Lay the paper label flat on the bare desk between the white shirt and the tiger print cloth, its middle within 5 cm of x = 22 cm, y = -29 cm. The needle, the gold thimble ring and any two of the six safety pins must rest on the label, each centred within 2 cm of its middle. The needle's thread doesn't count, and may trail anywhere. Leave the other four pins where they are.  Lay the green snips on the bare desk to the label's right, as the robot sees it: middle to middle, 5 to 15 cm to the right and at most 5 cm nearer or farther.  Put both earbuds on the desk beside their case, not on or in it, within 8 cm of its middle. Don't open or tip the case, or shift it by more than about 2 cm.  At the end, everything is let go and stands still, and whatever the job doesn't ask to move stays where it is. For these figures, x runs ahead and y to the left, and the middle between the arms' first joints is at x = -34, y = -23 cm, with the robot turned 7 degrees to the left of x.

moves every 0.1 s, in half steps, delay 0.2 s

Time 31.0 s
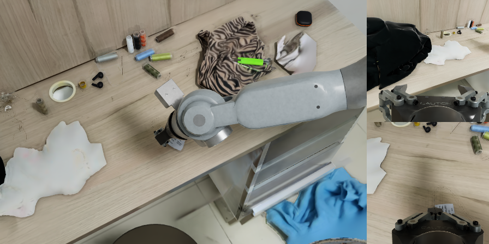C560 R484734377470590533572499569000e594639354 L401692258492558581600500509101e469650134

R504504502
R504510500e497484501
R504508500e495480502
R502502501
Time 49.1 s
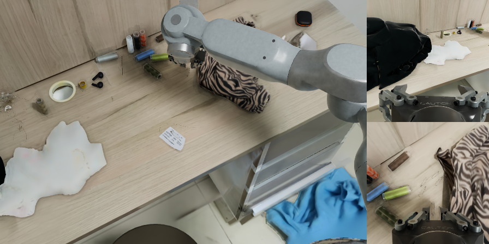C560 R502735433505593536599500486019e574650355 L401692258492558581600500509101e469650134

R504504500
R504502502
R504500502
hold
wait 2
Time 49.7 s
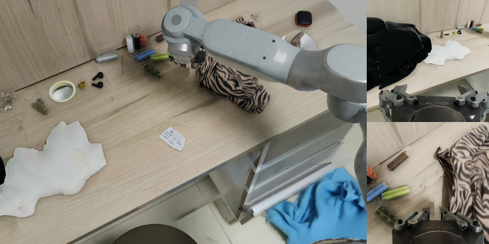C560 R502735433505593536599500486019e574650355 L401692258492558581600500509101e469650134

R501506503
R500512504
R497512501
R494512499
R495514502500498500500
R496512500e495518497
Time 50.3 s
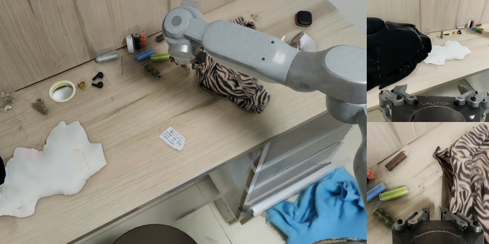C560 R502737433506593536599500485019e573651355 L401692258492558581600500509101e469650134

R497510501e497520496
R493512496
R495512497
R496510500
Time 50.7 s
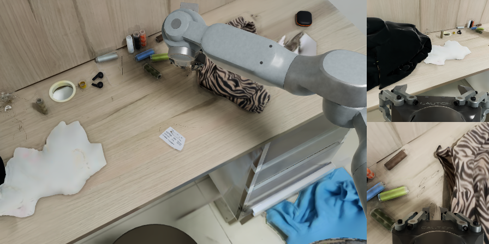C560 R502739434506593536599500486019e572654354 L401692258492558581600500509101e469650134

R496508500
R496508498
R500500500
hold
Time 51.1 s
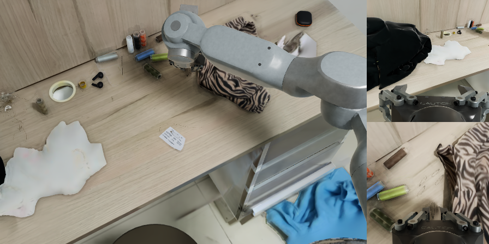C560 R502740434505593536599500486019e572654354 L401692258492558581600500509101e469650134

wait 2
R500504500
R500506500
R500506500
R500506500
R500506500
R501506498
R499506497
R499506497
R499506497
R501506498
R499506497500500500489
R499506497500500500489
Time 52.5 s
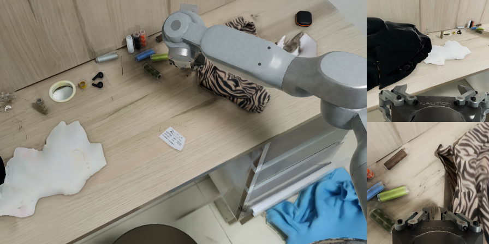C560 R502740434505593536599500486019e572654354 L401692258492558581600500509101e469650134

R499506497500500500493
R499504497
R499504497
R499504497
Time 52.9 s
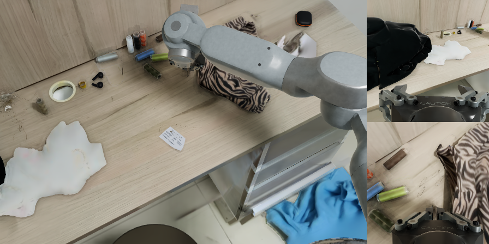C560 R502740435505593537599500486007e572654354 L401692258492558581600500509101e469650134

R499504497
R499504497
R499504497
R499504497
R499504497
R499504497
R499504497
R499504497
R497482492500494500500
R496460487500490500500
R489452472500480500500
R479456456501472503500
R478474442502466501500
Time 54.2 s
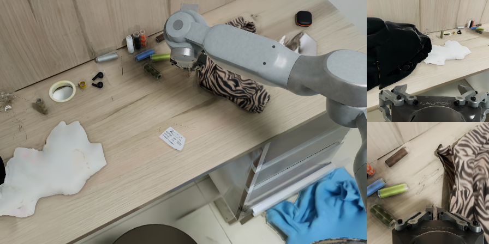C560 R502737432504593536600499491007e575653354 L401692258492558581600500509101e469650134

R475482438502460501500
R474490431500460500500
R478490431500464500500
R476492428501462503500
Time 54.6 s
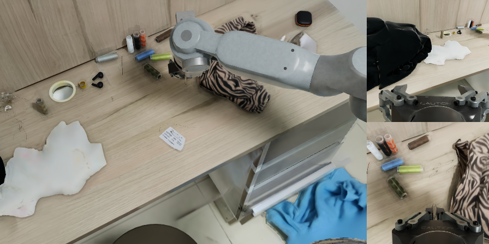C560 R498734421495593536599499515007e585650354 L401692258492558581600500509101e469650134

R476490428501462503500
R478492427500464500500
R476492428502464501500
R477492430502464501500
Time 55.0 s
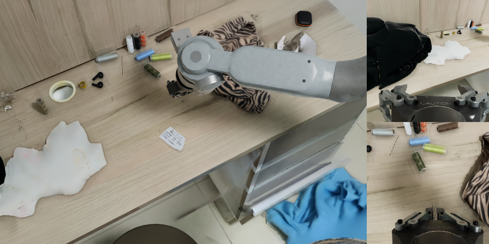C560 R495733406486593533591500541007e593649354 L401692258492558581600500509101e469650134

R478494431500464500500e516466499
R486494457502478501500e505458503
R493494470503478499500
R490498466502474501500
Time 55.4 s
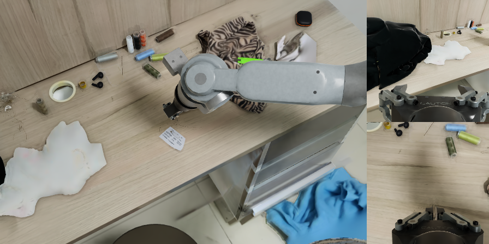C560 R490734392478593528579500561007e596647353 L401692258492558581600500509101e469650134

R490500466502476501500
R492506476500488500500e495468502
R494512481e487460504
R494506490
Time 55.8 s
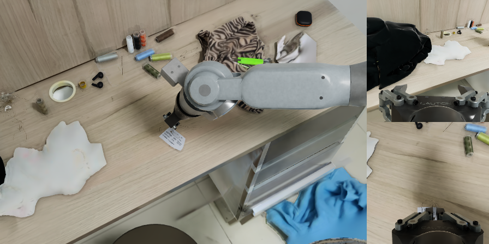C560 R489735385474593525569500573007e598643353 L401692258492558581600500509101e469650134

R494506490
R492506489
R495508488e485468504
R495508488e483462503
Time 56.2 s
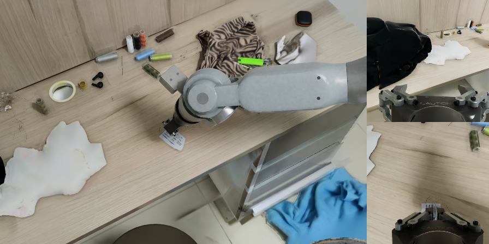C560 R488737383474593525568500573007e595639354 L401692258492558581600500509101e469650134

R496500496
R495498497
R493494496
R495494497
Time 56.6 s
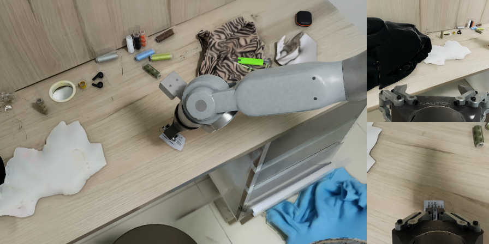C560 R488740381474593525568499573007e593636354 L401692258492558581600500509101e469650134

R494494499
R496494500
R496494500
R496494500
R497496501
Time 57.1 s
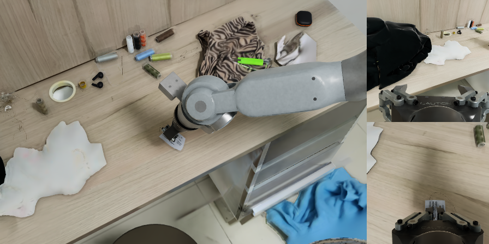C560 R488739381474593525568500573007e593636354 L401692258492558581600500509101e469650134

hold
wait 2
R499500502500500500520
R500500500500500500520
R500500500500500500514
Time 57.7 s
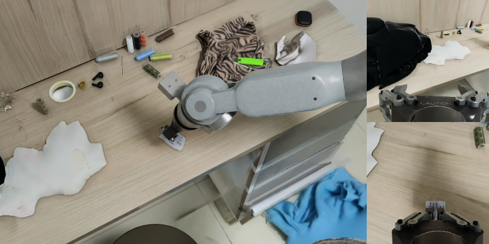C560 R488739381474593525568500573010e593635354 L401692258492558581600500509101e469650134

hold
hold
hold
hold
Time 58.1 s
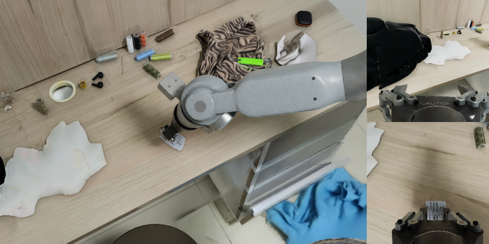C560 R487739381474593525568500573027e593635354 L401692258492558581600500509101e469650134

R495482506501500503500
R487462512503502504500
R467466526506502505500
R453482537508502506500e464482505
R447494543507502508500e454486506
R451496549508504506500
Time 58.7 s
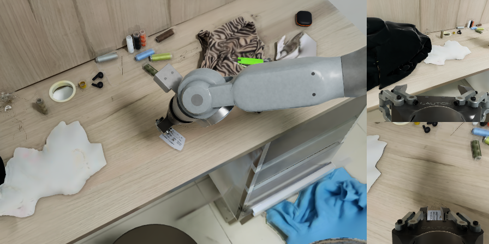C560 R483733384471591528569500573027e591634354 L401692258492558581600500509101e469650134

R451500549508504506500
R447504543507502508500
R448506546507504508500
R448504546506504505500
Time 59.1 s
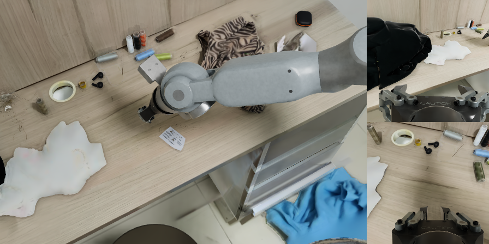C560 R471732393466588534570499572027e582633355 L401692258492558581600500509101e469650134

R448504546506502505500e449506499
R449502548508502506500
R453504550508504506500
R450504547505504507500
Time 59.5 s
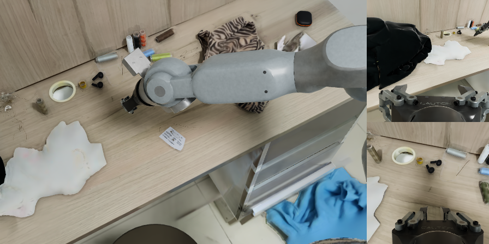C560 R460732402462584538571499571027e572635355 L401692258492558581600500509101e469650134

R454504542506504505500
R462502539506504505500
R470504530504502504500
R487506518
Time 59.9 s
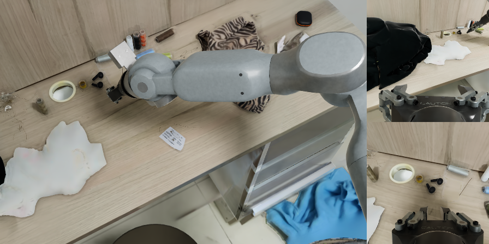C560 R450732410459580543572499569027e563638355 L401692258492558581600500509101e469650134

R487504513
R484504514502502501500
R484504514
R489506513501500503500
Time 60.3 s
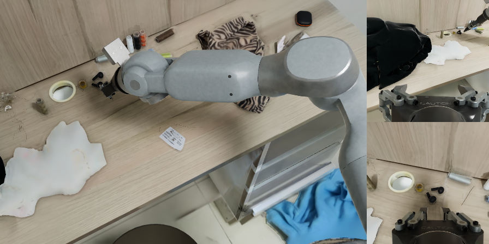C560 R446732414458579545573499569027e559640354 L401692258492558581600500509101e469650134

R490504511
R493504510502502501500
R489504508
R489504508
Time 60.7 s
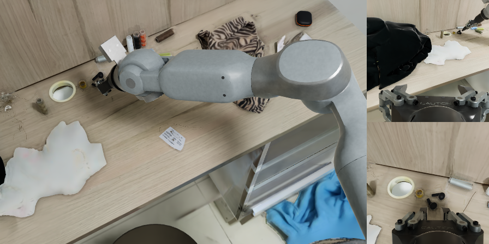C560 R443732416457578546573500568027e556641353 L401692258492558581600500509101e469650134

R495504506
R501504503
R503506499
R503506499
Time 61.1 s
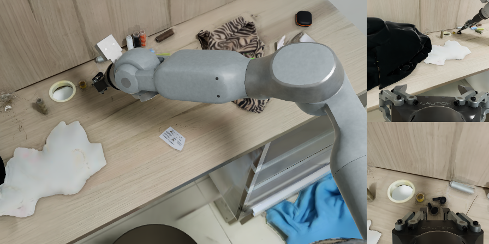C560 R441731418457577547573499568027e554642352 L401692258492558581600500509101e469650134

R503506499
R503506499
R503504499
hold
hold
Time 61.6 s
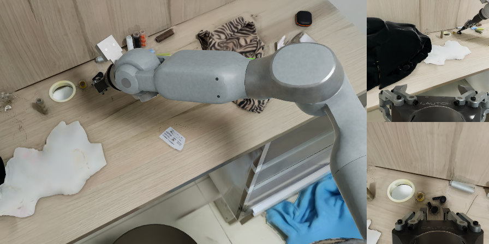C560 R441732418457577547573499568027e554642352 L401692258492558581600500509101e469650134

hold
R498510504
R495518506
R493520505
R495510502
R498508504
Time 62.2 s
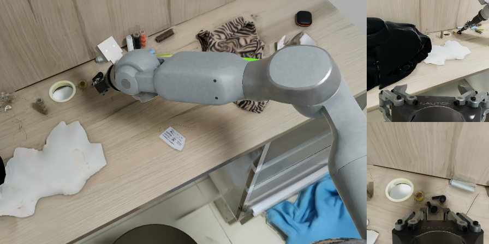C560 R441734418457577547573499568027e553643352 L401692258492558581600500509101e469650134

R496510503
R495516502
R495514502
R496508503
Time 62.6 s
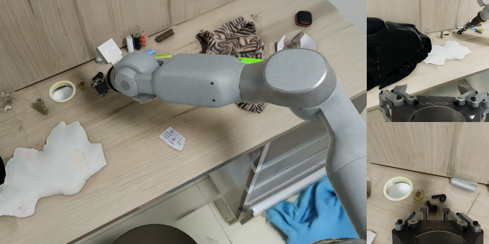C560 R440737419458578547573499568027e552645352 L401692258492558581600500509101e469650134

R496502503
R496500500
R496500498
hold
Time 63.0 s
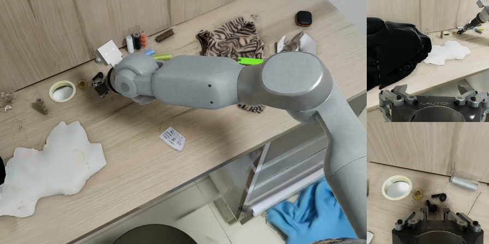C560 R440738420458578547573499568027e551646351 L401692258492558581600500509101e469650134

R496498498
hold
R498500499502500501483
R498500499502500501483
R501502498500500500488
R502502501500500500493
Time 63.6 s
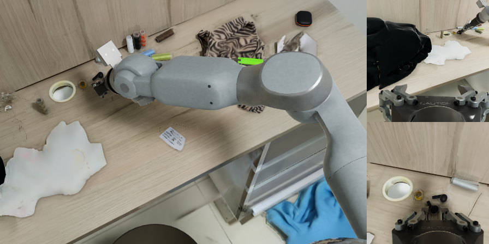C560 R440738420457577547573499568019e550646351 L401692258492558581600500509101e469650134

R502502501500500500493
R502500501500500500493
R502500501
R502500501
hold
R500500500
R504480502
R507458504500504500490
R512434508501508503490
R510424507503510504490
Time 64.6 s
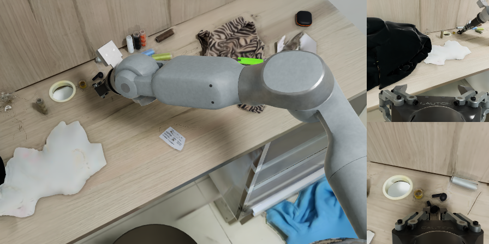C560 R441737419458577547574499567017e552645352 L401692258492558581600500509101e469650134

R525432512504510502490
R532440516502510501490
R548456524502514501490e545490509
R553468524503514504490e549498509
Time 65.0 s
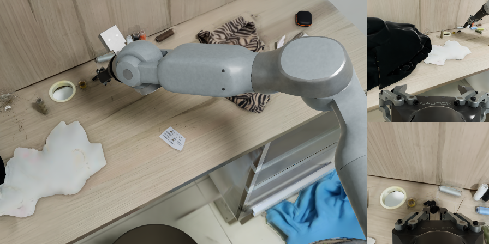C560 R446725422461577551579498562017e558639353 L401692258492558581600500509101e469650134

R556488521501512503490
R560496523502510501490
R558492527502510501490
R561492530502512501490
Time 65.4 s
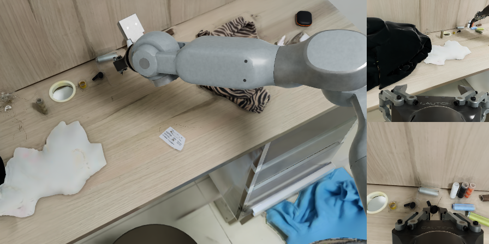C560 R458720428466576556584498554017e567638355 L401692258492558581600500509101e469650134

R559492529504512502490
R562494529504512502490e547512501
R562494529502512501490e547516501
R561498526499512502490
